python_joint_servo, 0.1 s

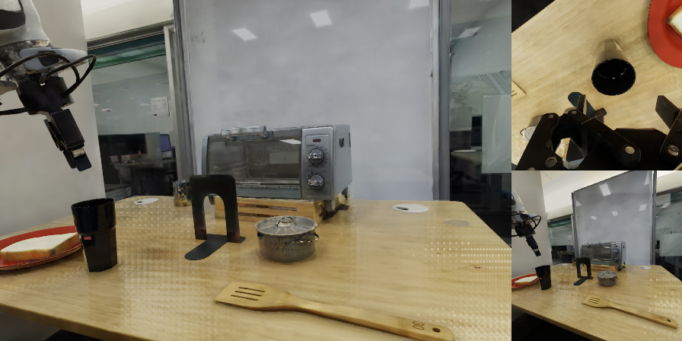R joints 10 -20 5 -155 -15 148 50, 434 88 197, 25 -11 -96, 40 92 -1, 87. Camera 87 -471 245, 87 47 -13, 47 -88 -7
arm.servo_j([0.172, -0.353, 0.083, -2.708, -0.264, 2.581, 0.872])
arm.gripper.move(0.087)

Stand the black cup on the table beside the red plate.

arm.servo_j([0.195, -0.366, 0.067, -2.709, -0.215, 2.546, 0.819])
arm.gripper.move(0.088)
